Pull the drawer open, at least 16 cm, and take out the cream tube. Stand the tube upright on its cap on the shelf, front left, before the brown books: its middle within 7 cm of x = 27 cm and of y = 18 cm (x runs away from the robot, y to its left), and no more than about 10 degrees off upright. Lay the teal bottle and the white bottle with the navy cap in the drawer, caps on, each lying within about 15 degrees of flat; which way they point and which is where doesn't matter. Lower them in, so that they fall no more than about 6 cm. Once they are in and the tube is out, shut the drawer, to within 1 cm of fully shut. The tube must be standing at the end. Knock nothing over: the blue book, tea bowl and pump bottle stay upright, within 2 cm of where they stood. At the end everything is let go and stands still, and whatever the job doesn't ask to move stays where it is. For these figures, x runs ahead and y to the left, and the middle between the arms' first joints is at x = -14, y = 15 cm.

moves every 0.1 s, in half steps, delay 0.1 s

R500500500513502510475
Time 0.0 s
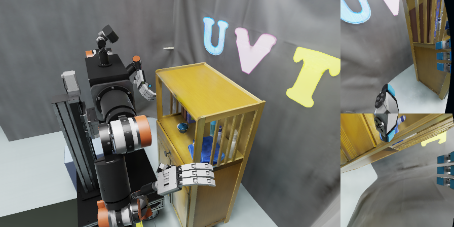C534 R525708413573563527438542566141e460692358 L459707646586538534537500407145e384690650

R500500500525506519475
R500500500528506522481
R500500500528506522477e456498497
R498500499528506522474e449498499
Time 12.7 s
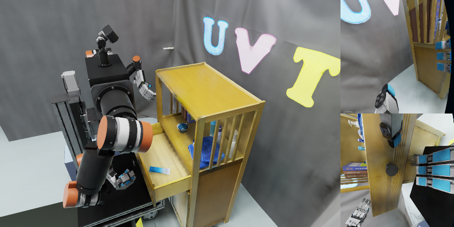C534 R442759455580507560541421455064e423691377 L459707646586538534537500407144e384690650

R489518480494534543500e516512515
R478508489497532544500e514512514
R471498497500528543500e514510512
R468488504501522539500e512510513
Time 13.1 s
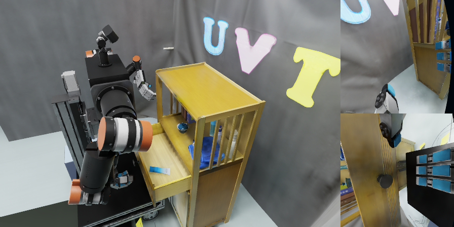C534 R438762452585534541552433447064e425693380 L459707646586538534537500407144e384690650

R468480511503518536500e512508513
R469476513503514531500e510508513
R475476514503508525500e509506510
R482480512503506519500e506504507
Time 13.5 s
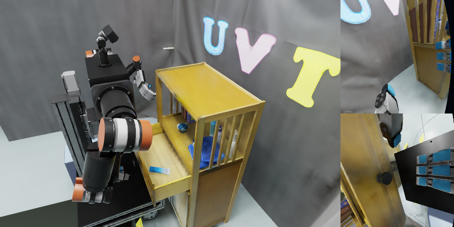C534 R431757453578555532561448440064e428695382 L459707646586538534537500407144e384690650

R491486507503504510500e503502503
R497494503e502500501
hold
hold
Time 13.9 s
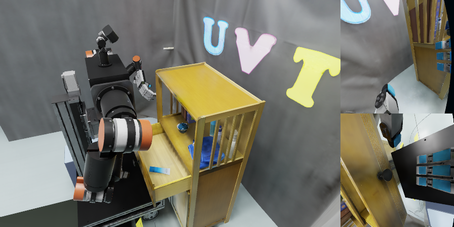C534 R429755455575559531563453438064e429695383 L459707646586538534537500407144e384690650

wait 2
R502502501e503502499
R502502501500502504500e508504501
R504504500500506511500e513506501
R508506501498508514500e521508502
R511504504500510517500e527512502
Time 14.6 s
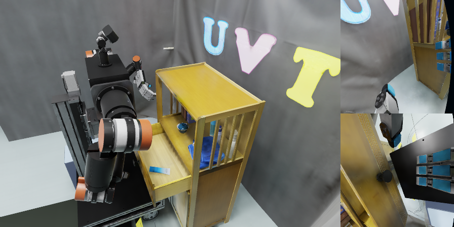C534 R429756455572563529563456436064e430696383 L459707646586538534537500407144e384690650

R514500508501514520500e532512502
R515494510503516525500e534512501
R517486518505516526500e538512502
R519476523507516526500e542512504
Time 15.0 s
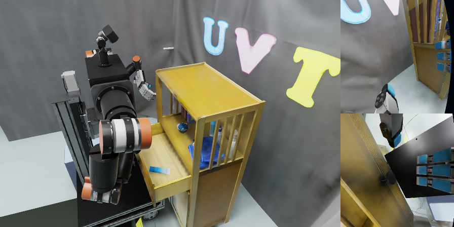C534 R431755456563574522563468429065e437699383 L459707646586538534537500407144e384690650

R521466528510516528500e543512505
R526456532512518529500e543510505
R529446535514516529500e543510506
R528436537517514528500e542508508
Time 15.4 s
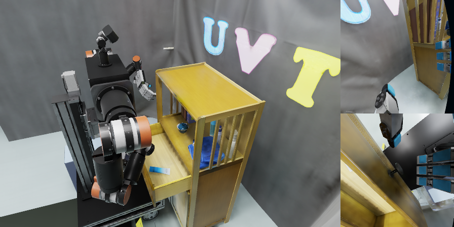C534 R436745463546586522558489419065e447701384 L459707646586538534537500407144e384690650

R528430537517514526500e541506506
R529426535517512526500e540506508
R529424531519508523500e538504507
R526426526520508521500e533504505
